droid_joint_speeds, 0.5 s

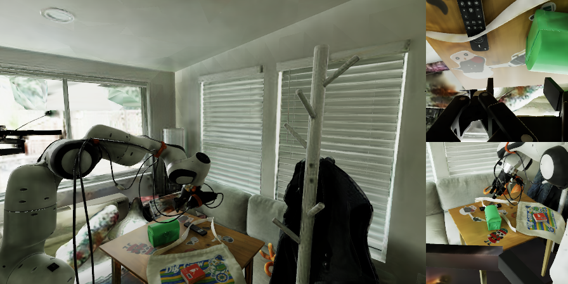R joints 25 6 -26 -112 40 116 -106, 596 117 143, 8 54 -84, -100 6 -5, 62. Camera -34 -735 609, 70 71 -13, 71 -70 0

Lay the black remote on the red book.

[0.12, 0.35, 0.00, 0.32, -0.51, 0.08, 0.30, 0.29]
